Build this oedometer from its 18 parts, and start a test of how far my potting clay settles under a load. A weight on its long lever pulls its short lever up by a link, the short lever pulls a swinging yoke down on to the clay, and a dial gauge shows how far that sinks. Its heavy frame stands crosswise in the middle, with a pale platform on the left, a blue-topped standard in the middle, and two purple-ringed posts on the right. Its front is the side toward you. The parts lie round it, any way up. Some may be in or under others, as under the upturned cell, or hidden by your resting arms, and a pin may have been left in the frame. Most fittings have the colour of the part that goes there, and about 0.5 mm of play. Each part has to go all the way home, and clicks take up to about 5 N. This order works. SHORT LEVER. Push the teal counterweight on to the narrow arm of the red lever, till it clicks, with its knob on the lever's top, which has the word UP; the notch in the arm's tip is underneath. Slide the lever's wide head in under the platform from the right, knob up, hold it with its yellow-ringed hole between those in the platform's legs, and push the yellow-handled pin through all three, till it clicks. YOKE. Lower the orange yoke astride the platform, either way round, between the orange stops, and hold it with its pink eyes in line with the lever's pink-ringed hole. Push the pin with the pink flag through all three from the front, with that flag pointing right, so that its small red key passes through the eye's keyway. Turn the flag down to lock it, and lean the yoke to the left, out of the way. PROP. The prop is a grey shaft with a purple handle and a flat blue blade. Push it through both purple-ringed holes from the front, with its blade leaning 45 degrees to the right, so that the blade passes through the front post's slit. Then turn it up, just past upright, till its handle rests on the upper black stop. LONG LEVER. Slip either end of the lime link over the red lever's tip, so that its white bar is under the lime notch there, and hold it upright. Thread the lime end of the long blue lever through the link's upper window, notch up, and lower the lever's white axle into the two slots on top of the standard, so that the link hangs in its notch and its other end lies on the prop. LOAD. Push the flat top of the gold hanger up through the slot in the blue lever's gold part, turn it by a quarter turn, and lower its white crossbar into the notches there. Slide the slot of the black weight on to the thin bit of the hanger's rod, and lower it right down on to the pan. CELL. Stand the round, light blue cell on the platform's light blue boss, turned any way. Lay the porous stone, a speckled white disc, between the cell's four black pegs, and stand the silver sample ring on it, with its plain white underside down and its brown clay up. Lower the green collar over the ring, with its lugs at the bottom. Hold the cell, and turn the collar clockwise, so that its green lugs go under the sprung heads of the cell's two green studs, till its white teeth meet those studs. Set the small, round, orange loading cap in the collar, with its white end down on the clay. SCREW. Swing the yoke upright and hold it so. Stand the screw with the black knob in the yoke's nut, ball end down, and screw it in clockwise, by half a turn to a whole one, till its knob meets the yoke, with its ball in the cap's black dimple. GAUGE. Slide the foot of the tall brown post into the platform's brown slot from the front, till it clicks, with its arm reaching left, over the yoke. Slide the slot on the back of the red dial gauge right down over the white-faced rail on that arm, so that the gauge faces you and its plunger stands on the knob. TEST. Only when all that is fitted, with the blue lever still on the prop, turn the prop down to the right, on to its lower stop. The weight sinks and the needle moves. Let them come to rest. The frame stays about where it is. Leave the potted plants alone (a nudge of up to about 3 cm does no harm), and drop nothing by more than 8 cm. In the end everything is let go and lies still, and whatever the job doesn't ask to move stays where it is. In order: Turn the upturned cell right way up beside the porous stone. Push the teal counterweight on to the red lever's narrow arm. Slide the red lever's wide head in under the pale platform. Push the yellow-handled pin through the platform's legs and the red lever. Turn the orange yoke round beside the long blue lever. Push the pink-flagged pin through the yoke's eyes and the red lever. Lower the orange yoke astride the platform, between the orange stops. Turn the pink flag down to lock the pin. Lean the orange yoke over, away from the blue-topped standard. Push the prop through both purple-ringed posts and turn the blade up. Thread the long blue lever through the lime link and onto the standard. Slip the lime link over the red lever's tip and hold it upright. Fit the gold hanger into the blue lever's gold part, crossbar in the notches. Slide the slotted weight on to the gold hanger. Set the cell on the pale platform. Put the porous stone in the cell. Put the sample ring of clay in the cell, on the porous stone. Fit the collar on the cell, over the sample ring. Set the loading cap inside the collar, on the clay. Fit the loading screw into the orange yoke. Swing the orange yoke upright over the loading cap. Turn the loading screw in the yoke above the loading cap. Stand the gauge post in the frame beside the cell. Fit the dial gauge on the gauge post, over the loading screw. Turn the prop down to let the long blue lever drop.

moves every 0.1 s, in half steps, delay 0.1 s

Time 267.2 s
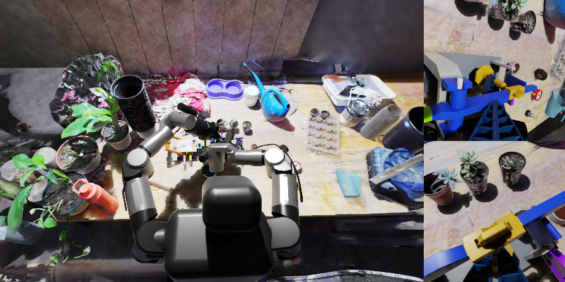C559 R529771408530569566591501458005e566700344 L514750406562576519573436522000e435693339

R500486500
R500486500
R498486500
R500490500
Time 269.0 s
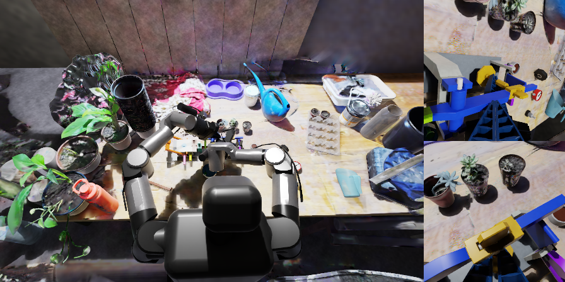C559 R529770409531569566590501457005e566700344 L514750406562576519573436522000e435693339

R500514498
R498510498
R498506498
R498504498
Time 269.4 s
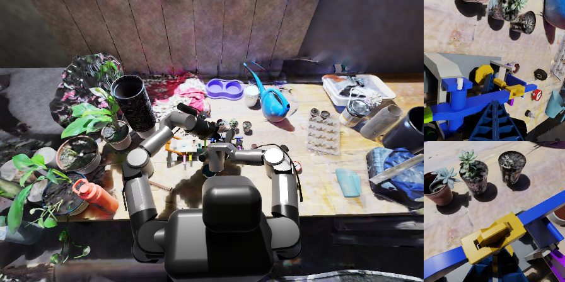C559 R529771409531569565590500457005e565700344 L514750406562576519573436522000e435693339

R498504498
R498504498
R500504500
hold
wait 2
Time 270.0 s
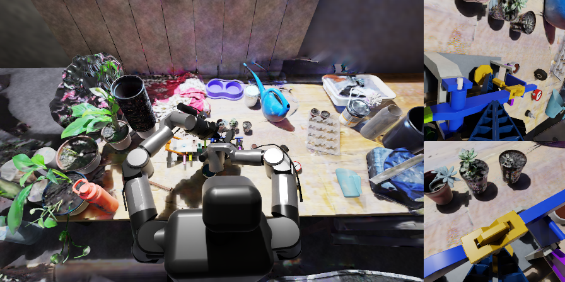C559 R529772408531569565590500457005e565701344 L514750406562576519573436522000e435693339

hold
R500496498
R500494498
R500490500
R500488502
R502486502
R502484502
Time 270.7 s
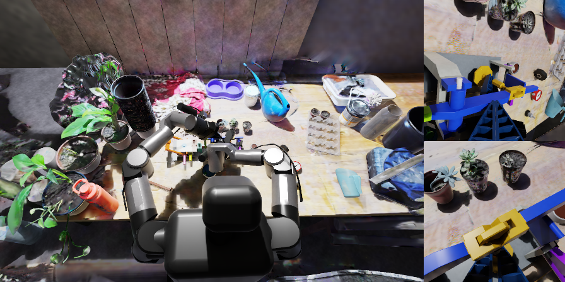C559 R529771408531569565591500458005e565700344 L515750406562576519573435522000e435693339

R501488504
R501492504
R501492504
R501492504
R500492502
R500492502
R501494504
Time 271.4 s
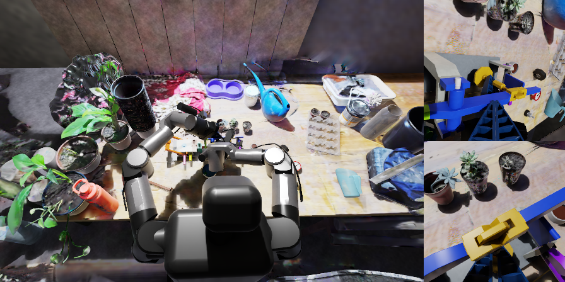C559 R529770408531569565591500458005e566700344 L515750406562576519573435522000e435693339

R500496502 L500504500
R500496502 L500504500
L500504500
L500506498
L500506498
R500506502 L500506498
R502512502 L500506498
R502516502 L500506498
R502520500 L500506498
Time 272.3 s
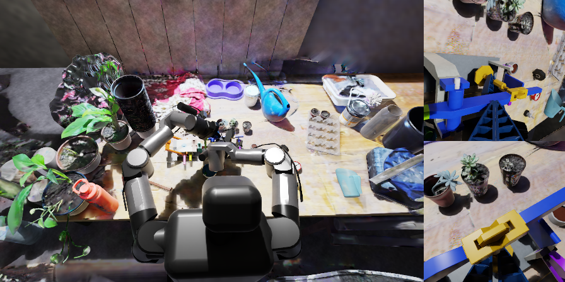C559 R529770409531569566590500457005e566700344 L515749406562576520573435522000e435692339

R502518498 L500504498
R501512496 L494500501
R499508496 L490496502
R499508496 L490496502
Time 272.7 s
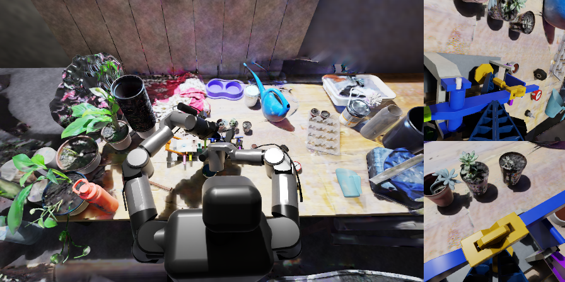C559 R529771409531569566590501457005e565700344 L514750406562576519573435522000e435693339

R501508496 L489498504
R499508496 L489500504
R499508496 L489500504
R499506496 L492498503
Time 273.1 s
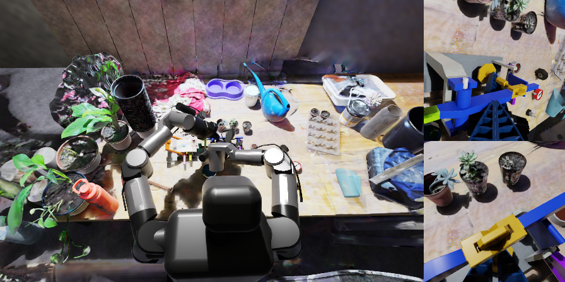C559 R529771409531569566590500457005e565700344 L513750406562576519573436522000e435693339

R500504498 L494498503
L496498503
L496498503
L496498503
L498498502
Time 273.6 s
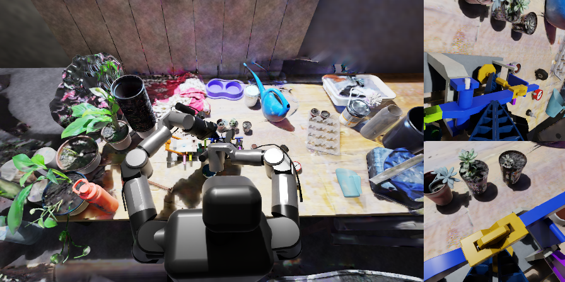C559 R529772409531569566590500457005e565701344 L512750406562576519573436522000e434693339

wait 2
R499498496498502502496
R499496494494502503496
R500492498
R502490502
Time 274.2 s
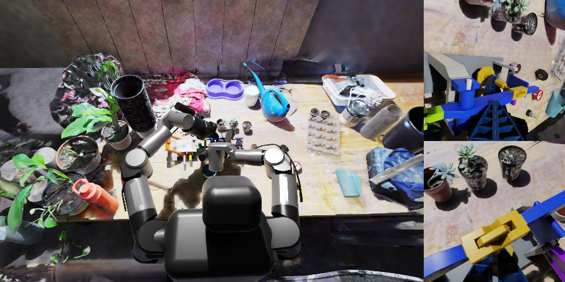C559 R529772408530571563590500457005e565700344 L512750406562576519573436523000e434693339

R503490504
R503488504
R503486504
R503484504
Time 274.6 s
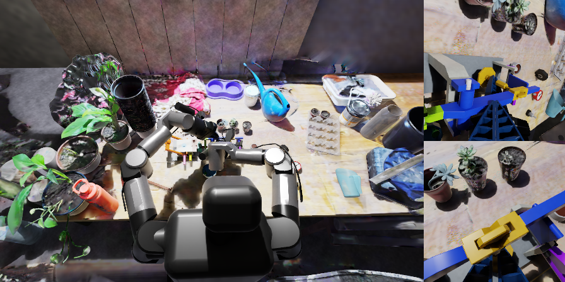C559 R529771408530571563590500457005e566700344 L512750407562576519573435523000e434693339

R503482504
R503480504
R503480504
R501480504 L500504498
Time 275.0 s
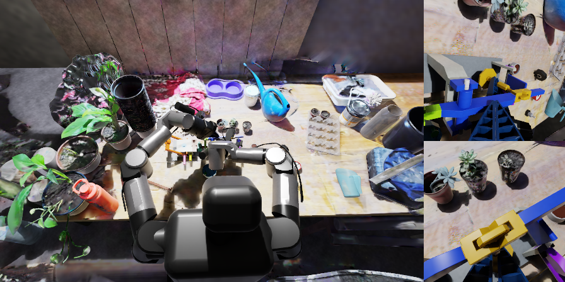C559 R529769408530572563590500457005e566699344 L512749407562576520573435522000e434693339

R501484504 L500506498
R501488504 L500506498
R501490504 L500508498
R501490504 L500508498
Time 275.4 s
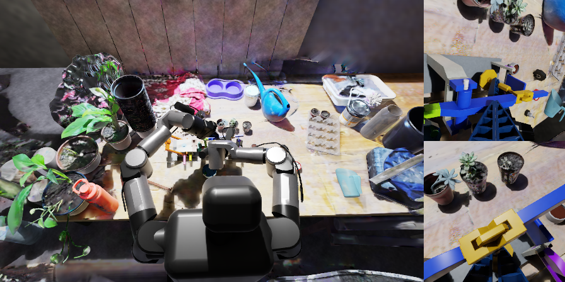C559 R529768407530572563590500457005e566698344 L512749407562576520572435522000e434692339

R503494504 L499508496
R502496502 L499508496
R502496502e498490500 L499508496
Re498490500 L499510496
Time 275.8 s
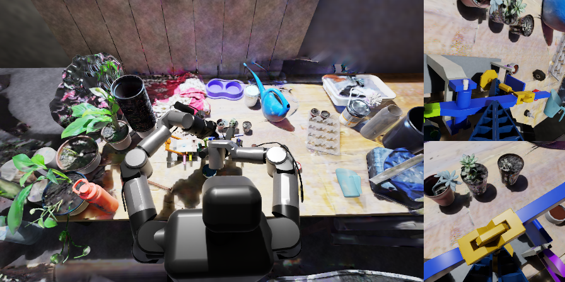C559 R529767408530571563590500457005e566698344 L512749407562576520572435522000e434692339

L499510496
L501510496
L501510496
L501510496
L501510496
R500508500 L501510496
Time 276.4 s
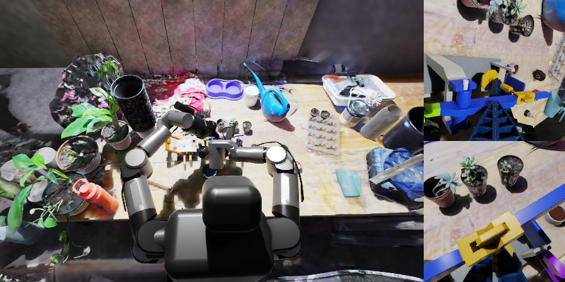C559 R529767408530571564590500457005e566697345 L512749407562576520572435522000e434692339

R498514500 L501510496
R498518498 L501506496
R499522496500500502496 L500504498
R499522496
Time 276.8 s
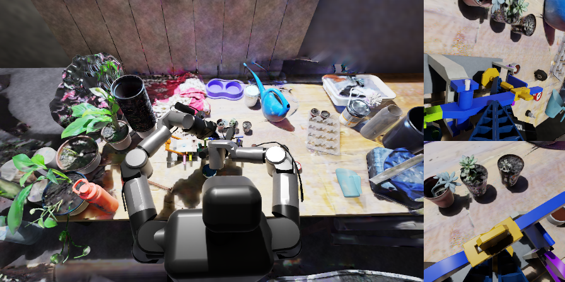C559 R529768408530571564590501456005e566697345 L512750407562576520573435522000e434693339

R499522496
R499522496
R499522494
R499518494500502498496
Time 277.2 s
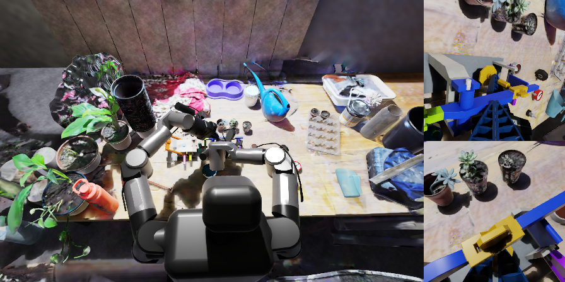C559 R529771409530570564590502456005e566699344 L512750407562576519573436522000e434693339

R499514494 L504498501
R497510494 L510496500
R497508494 L508498501
R497508494 L504500501
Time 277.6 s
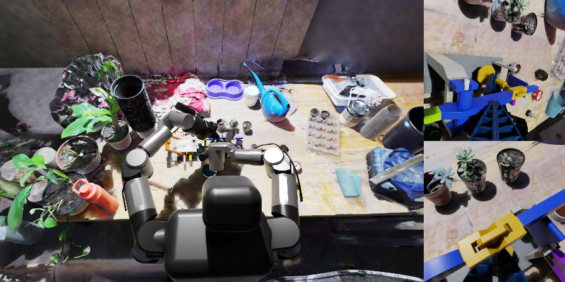C559 R529772409531570564590502455005e565700344 L513750406562576519573436523000e435693339

R497506496
R500504498
R500504498
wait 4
R500498500
